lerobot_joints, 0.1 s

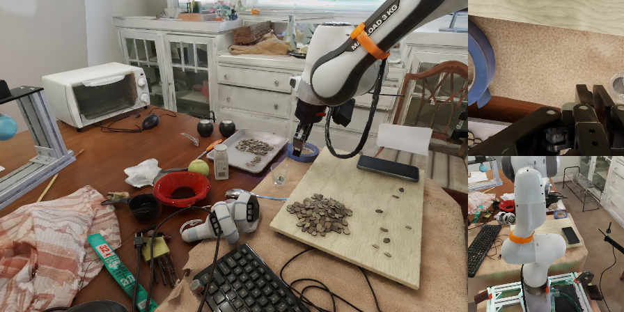R joints -2 21 -12 -123 7 153 -25, 594 -156 103, 15 -5 -99, -10 99 -7, 9. Camera 382 535 501, 46 -73 -51, -85 -53 0
{"j1.pos": -2.5, "j2.pos": 20.9, "j3.pos": -12.0, "j4.pos": -122.6, "j5.pos": 6.7, "j6.pos": 152.6, "j7.pos": -25.1, "grip.pos": 10}

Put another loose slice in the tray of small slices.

{"j1.pos": -3.1, "j2.pos": 28.6, "j3.pos": -10.7, "j4.pos": -110.0, "j5.pos": 8.8, "j6.pos": 147.0, "j7.pos": -23.2, "grip.pos": 0}
